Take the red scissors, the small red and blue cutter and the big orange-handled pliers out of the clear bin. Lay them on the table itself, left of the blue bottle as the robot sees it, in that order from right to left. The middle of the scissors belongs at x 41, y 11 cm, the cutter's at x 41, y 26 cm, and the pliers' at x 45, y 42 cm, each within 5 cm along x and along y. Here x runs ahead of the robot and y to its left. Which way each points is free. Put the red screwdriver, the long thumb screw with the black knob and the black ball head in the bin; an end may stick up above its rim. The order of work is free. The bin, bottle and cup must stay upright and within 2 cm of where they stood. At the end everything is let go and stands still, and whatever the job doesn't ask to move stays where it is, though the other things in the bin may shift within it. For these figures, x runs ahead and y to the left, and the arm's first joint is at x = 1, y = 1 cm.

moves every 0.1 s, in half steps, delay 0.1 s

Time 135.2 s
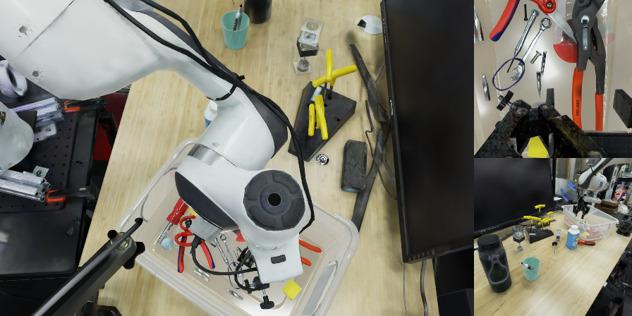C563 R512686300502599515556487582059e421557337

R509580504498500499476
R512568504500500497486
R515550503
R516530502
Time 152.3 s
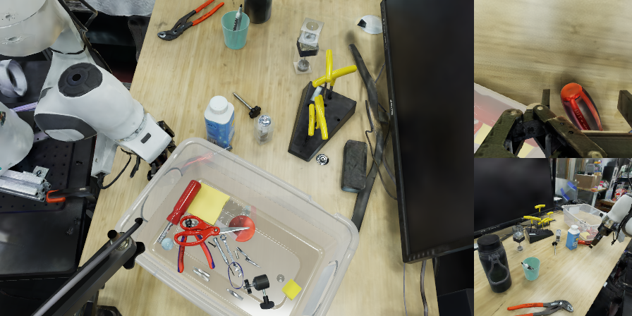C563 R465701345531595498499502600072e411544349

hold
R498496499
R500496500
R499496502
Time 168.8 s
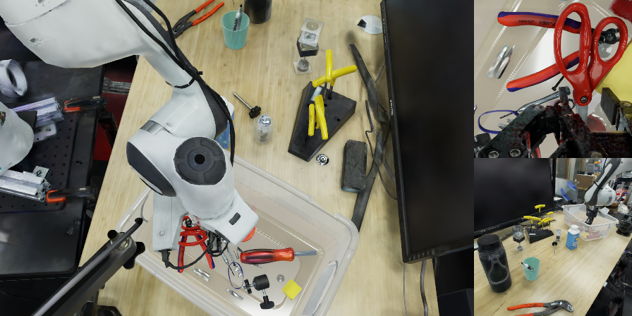C563 R488699307500600500495500600039e419551350

R498500499500500500463
R494500498500500500474
R492502497499500502481
R492500497499500502481
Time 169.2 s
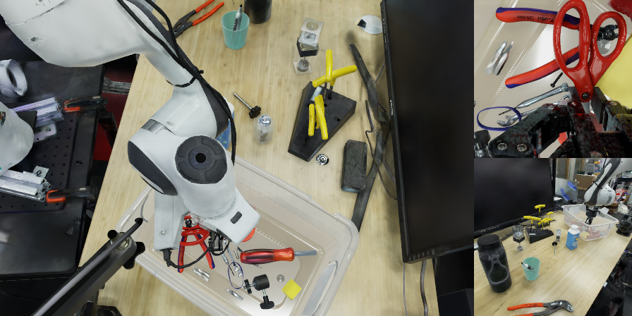C563 R488699307501600500495500600019e419551350

R492482497499500502481
R492466497
R492442497
R492420497
R492426504
R492438511
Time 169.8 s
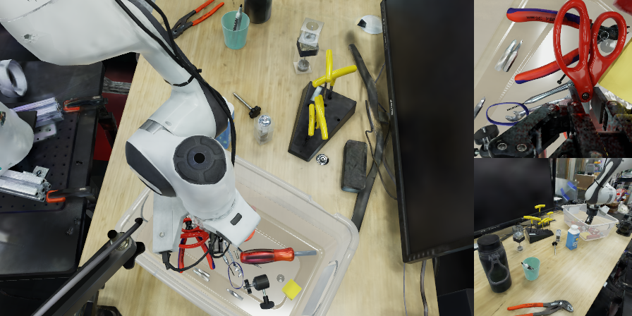C563 R489696305502600500495501600019e418549350

R488456516
R485470517
R485476514
R486476512
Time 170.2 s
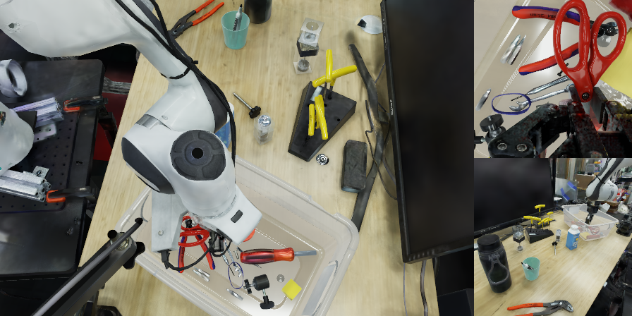C563 R489692305502600500494500600019e415547350

R489476512
R494480508
R496486505
R497494500
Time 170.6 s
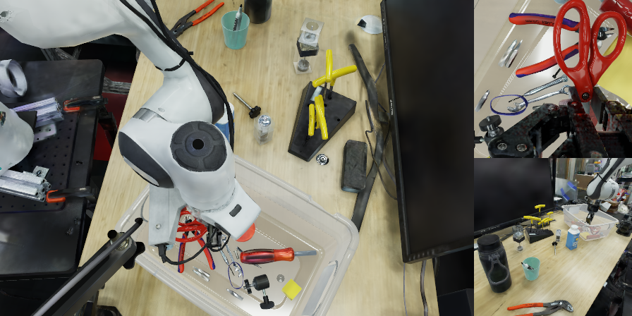C563 R488689307500600500495500600019e414546352

hold
R501506498
R502506497
R504506498
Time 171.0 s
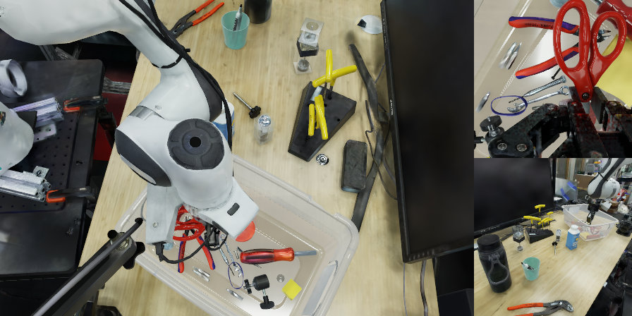C563 R487689307500600500496500600019e413545352

R504504498
R504504498
R504504498
R504504498
R504504498
R504504498
R504504498
R504504498
R507502498
R507502498
R507500498
R504500498
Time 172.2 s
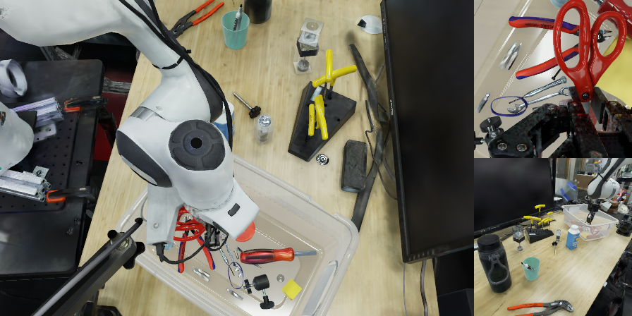C563 R487689307500600500495500600019e413545352

hold
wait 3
R499476504
R497454510
R502410531504502498490
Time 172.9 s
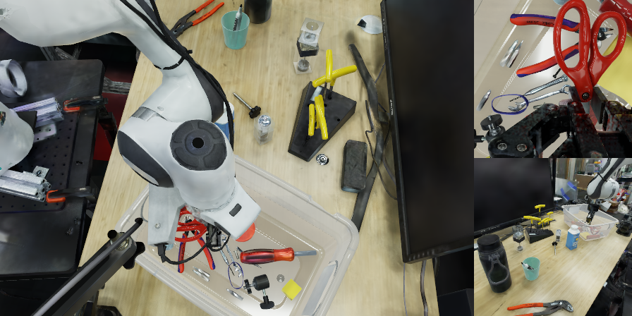C563 R488689307500600499495501600019e412545352

R504372555505502496490
R501352583508504496490
R494348602510504497490
R476376624510504500490
